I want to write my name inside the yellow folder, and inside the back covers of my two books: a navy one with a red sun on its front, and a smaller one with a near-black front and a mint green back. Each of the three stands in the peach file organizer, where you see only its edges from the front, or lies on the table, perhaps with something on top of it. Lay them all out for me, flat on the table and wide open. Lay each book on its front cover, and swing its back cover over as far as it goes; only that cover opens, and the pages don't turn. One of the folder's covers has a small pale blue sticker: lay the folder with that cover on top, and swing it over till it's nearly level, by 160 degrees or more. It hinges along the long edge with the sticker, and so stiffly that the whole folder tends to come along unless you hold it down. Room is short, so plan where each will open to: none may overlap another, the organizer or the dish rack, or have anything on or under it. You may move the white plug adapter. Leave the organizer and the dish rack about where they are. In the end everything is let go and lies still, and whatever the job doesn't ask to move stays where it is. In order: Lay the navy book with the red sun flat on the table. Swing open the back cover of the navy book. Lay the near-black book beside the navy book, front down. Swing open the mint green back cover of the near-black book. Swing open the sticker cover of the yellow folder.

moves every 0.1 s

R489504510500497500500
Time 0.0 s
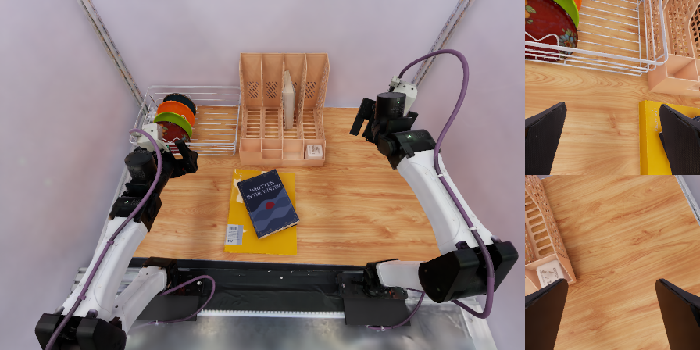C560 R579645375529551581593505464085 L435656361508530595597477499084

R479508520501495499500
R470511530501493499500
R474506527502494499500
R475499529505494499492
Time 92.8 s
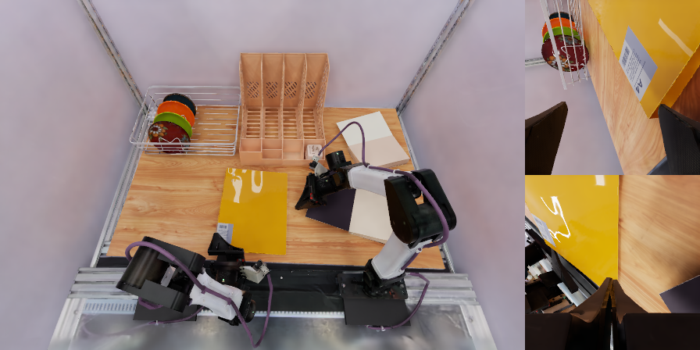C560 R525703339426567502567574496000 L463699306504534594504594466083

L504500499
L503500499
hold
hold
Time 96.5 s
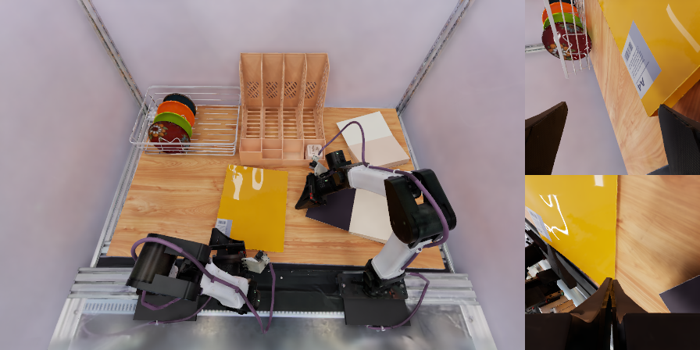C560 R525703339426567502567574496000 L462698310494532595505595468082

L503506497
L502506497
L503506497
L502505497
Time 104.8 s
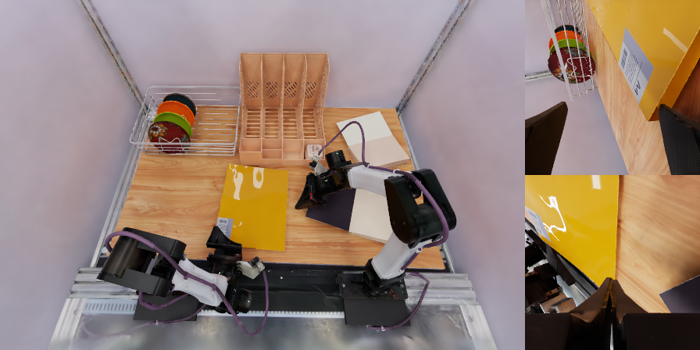C560 R525703339426567502567574496000 L462699312510532594499595467083

L495500503500499501500
L495500504500497502500
L495500505500496501500
L496500506500495501500
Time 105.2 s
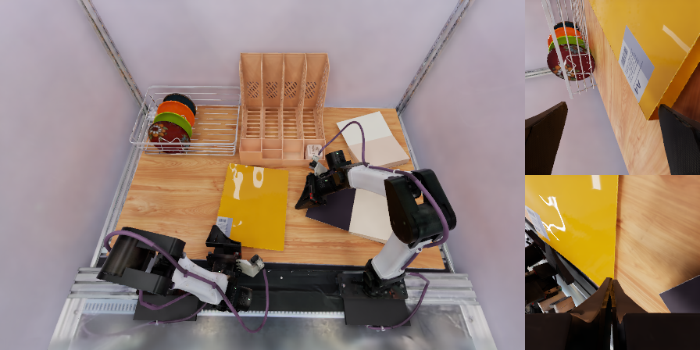C560 R525703339426567502567574496000 L461699313508532594499595467083

L498500504500497501500
L500500502
hold
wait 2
L501502500500500503500
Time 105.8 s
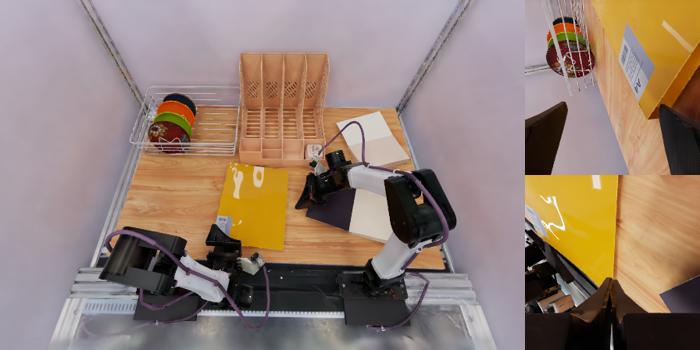C560 R525703339426567502567574496000 L460699313506532594500595468083

L502504500500500505500
L502506501500499506500
L501506502500498506500
L501506503500498505500
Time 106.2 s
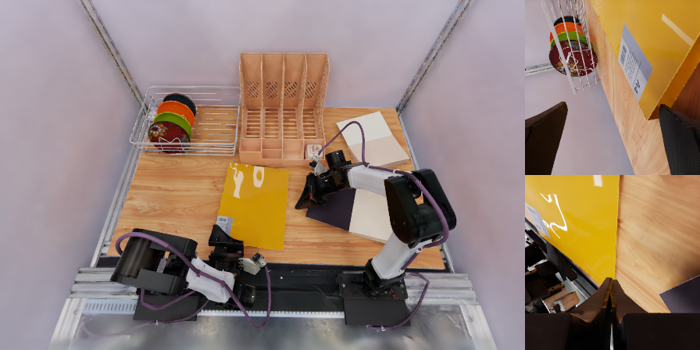C560 R525703339426567502567574496000 L461700313503532595495595468083

L501506502500498504500
L502506500500499505500
L502508499500500505500
L501508498
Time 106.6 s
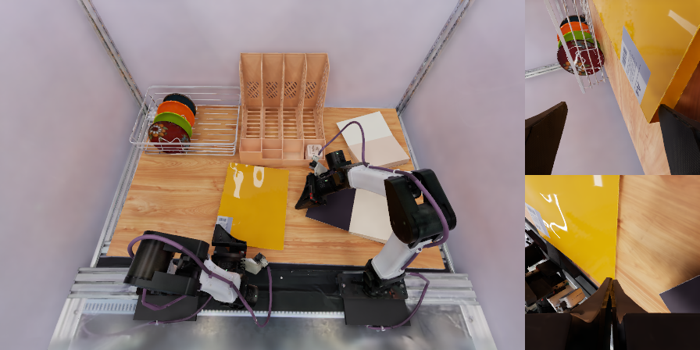C560 R525703339426567502567574496000 L462700314501529596488595471083

L500508498
L499508497497499498500
L499508498496499498500
L499508498496499498500
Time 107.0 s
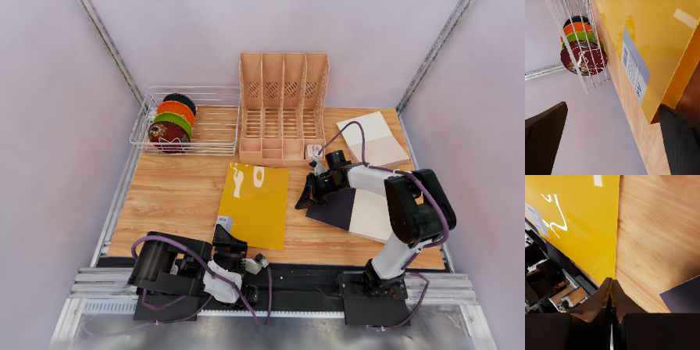C560 R525703339426567502567574496000 L462700314501528596486595472083

L498508498496498498500
L499508497497499497500
L498507497497499497500
L498507498497498497500
L497507498497498498500
L497506498497498498500
L498506498497498498500
L498503499497498496500
L497502500497498494500
L497500501497497493500
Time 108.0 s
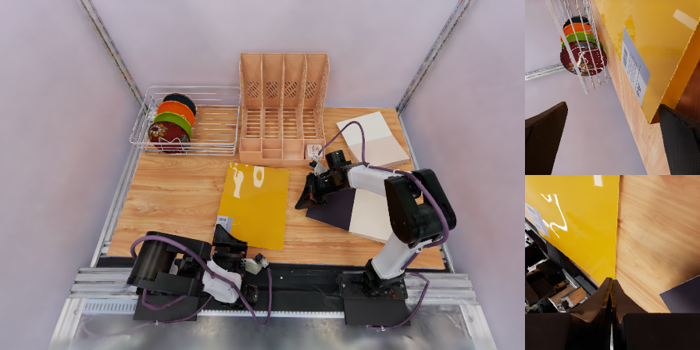C560 R525703339426567502567574496000 L462700314501529596488595472082

L497498501497497491500
L498498504497494493500
L498499507498492494500
L499500509499491496500
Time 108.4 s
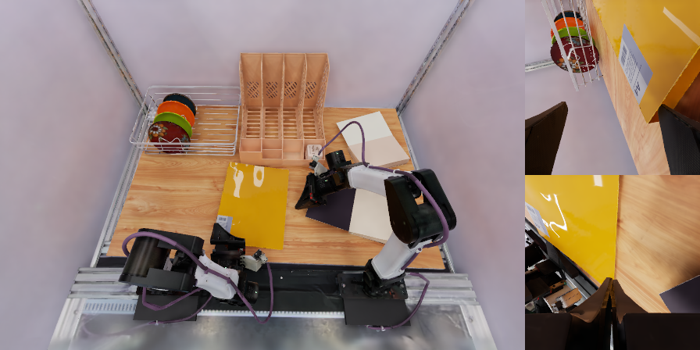C560 R525703339426567502567574496000 L461700315498531595495595469082

L500501509499491498500
L503504504499495502500
L504507501500498505500
L504507499500500504500
